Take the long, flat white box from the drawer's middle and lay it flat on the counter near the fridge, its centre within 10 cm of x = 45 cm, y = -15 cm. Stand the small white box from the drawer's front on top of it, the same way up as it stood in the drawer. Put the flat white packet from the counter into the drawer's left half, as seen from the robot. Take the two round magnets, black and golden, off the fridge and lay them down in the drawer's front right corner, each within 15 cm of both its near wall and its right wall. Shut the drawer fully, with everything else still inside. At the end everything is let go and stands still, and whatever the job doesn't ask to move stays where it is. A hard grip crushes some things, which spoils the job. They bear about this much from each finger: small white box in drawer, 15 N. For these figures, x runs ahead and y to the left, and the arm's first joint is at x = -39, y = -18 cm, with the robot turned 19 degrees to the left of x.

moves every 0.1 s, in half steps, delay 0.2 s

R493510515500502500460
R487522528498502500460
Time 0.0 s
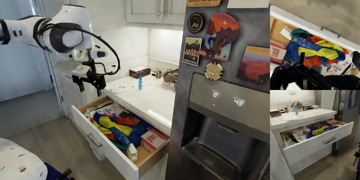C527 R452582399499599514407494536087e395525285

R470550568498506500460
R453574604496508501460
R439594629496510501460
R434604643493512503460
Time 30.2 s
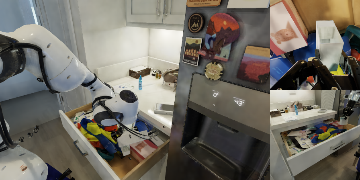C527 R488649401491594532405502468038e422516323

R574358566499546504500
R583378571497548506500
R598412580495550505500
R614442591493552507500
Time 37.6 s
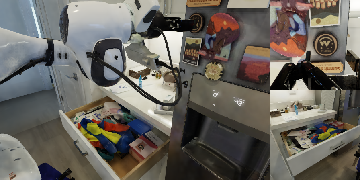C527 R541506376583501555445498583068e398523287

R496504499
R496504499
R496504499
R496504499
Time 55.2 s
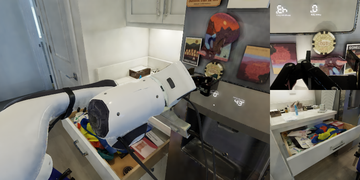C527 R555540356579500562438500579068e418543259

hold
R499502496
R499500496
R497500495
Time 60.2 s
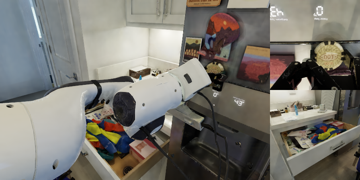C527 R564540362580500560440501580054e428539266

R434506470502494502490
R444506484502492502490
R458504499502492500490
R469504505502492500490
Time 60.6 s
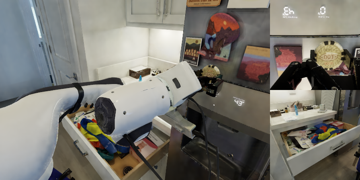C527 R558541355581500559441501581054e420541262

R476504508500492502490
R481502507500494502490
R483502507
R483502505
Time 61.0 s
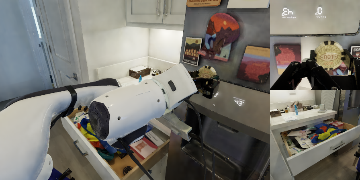C527 R556541355580500560440500580054e418543259

R485502503
R490502500
R494502499
hold
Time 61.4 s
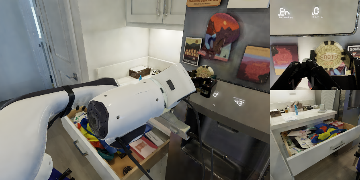C527 R554541355579500561439500579054e418543259

hold
hold
hold
hold
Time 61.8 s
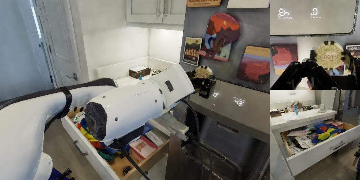C527 R554541355579500562438500579054e416544258

R492512509493498505490
R483526515486496512490
R460556534469492525490
R439584544457488537490
R428608554445488547490
R423622558440490552490
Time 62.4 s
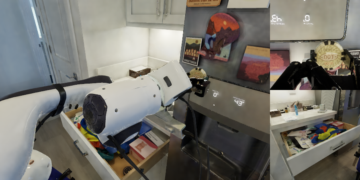C527 R548546360573515566432504574054e410542260

R427628558437492556490
R430630561437492556490
R435628560437492556490
R439620558438490554490
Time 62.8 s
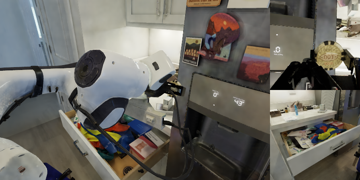C527 R532565370557553562423508563054e400535268

R444616555441486548490
R448614556444482543490
R449616558449476536490
R449618560452468530490
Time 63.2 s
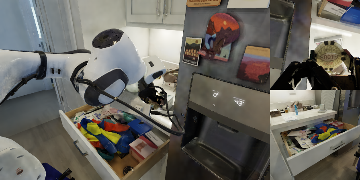C527 R518584378533583545415506552054e401527278

R450622556455458523490
R450626552458452517490
R454632545463444512490
R454636541468438507490
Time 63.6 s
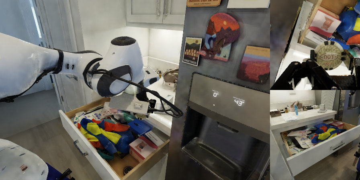C527 R506603386513595528405504531054e410522287

R451644534473432503490
R450650532478426500490
R454652532484422497490
R456656533489420494490
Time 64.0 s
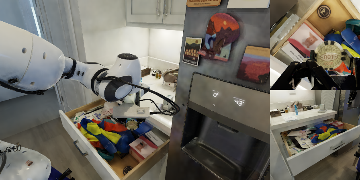C527 R495624390501599514400502494054e419518298

R458656533489422494490
R460656534489424494490e529490659
R470656529491436492490
R486656524492448490490
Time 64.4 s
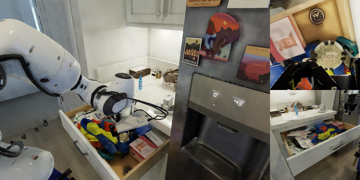C527 R484646394495600508412499453054e425517313

R508658514492466488490
R525658506492480486490
R540654501493490484490
R547652498491496484490
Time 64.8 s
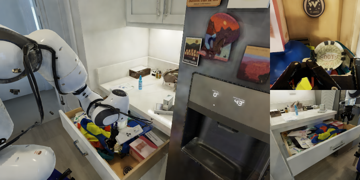C527 R476668397491599506425497434054e425519337

R551624499493498484490
R551596501494500487490
R548568502498502489490
R544548506500504490490
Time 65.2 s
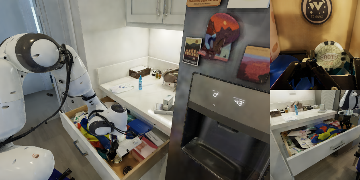C527 R476687396493600502427497432054e425527361

R541526507502504490490
R538514505502504490490
R536506504502504490490
R534504504502504490490
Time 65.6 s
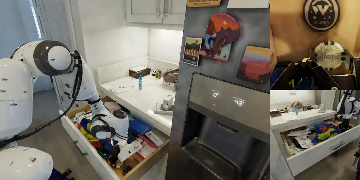C527 R478693397493600502427497431054e428532367

R532502502500504490514
R532502502500504490508
R526504501499504492508
R518504499
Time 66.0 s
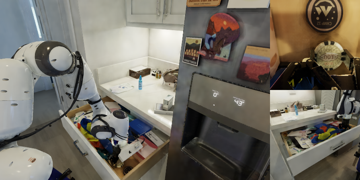C527 R479693397496600503427499432060e428532368

R510504500
R504502501
hold
hold
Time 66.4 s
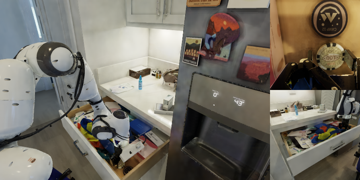C527 R482693397498600502426500432062e429533368

hold
hold
hold
hold
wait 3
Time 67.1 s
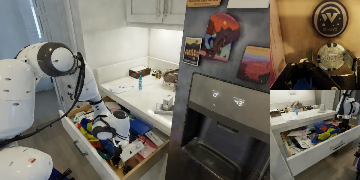C527 R482693397498600502426500433062e429533369

R498482500
R498464500
R498416500
R492374497
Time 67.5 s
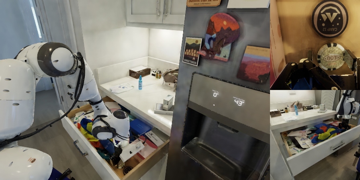C527 R483693397499600502425501433062e428531367

R475346502501498506500
R458334507504500511500
R440356538506500513500
R432382565505500515500
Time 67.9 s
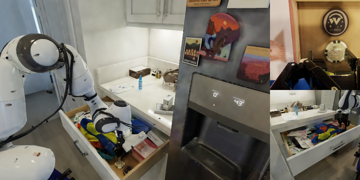C527 R488674400504600500426503432062e424525356

R429416605504500513500
R438438633498500510500
R451454654493498505500
R456464667491498503500
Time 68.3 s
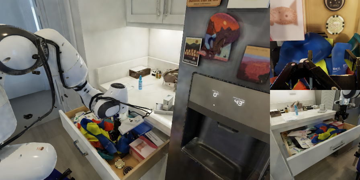C527 R479658414499600507426504433062e422519342

R464472670488498500500
R468478671488500500500
R472478672488500498500e470560627
R474478674488500498500e478568624
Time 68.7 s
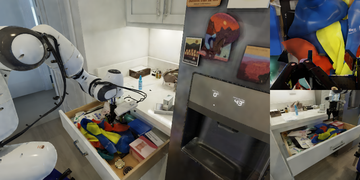C527 R473651437497600508426503433062e418521350

R475476674488500500500
R479476675489500502500
R482478673492500499500
R482482671495500495500
